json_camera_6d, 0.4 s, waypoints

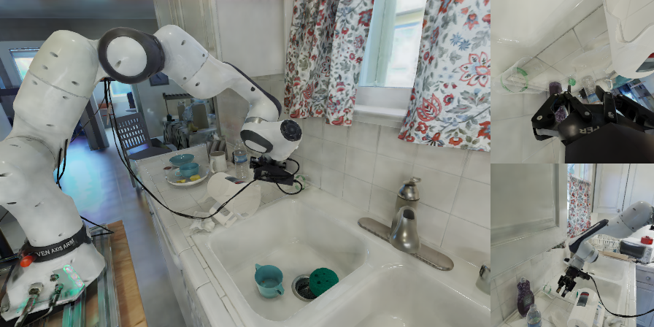R 73 32 997, -16 37 92, -98 -17 -10, 63. Camera 532, -8 -92 -39
{"arm": {"position": [0.073, 0.032, 0.997], "rotation": [-0.119, 0.914, -0.387, -0.980, -0.172, -0.104], "gripper": 0.063}}

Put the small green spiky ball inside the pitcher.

{"arm": {"position": [0.069, 0.014, 1.109], "rotation": [-0.032, 0.817, -0.576, -0.992, 0.042, 0.115], "gripper": 0.062}}
